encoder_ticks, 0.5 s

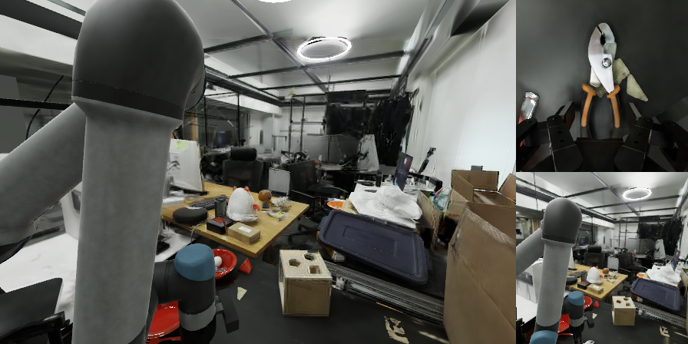R joints -207 -40 141 -190 -90 -9, 373 -41 21, 0 0 -100, -32 -95 0, 60. Camera 237 -381 556, 65 73 -19, 75 -66 2
-311,1592,3650,-118,1023,1948,60

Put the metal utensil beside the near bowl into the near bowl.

-302,1527,3663,-68,1022,1960,57
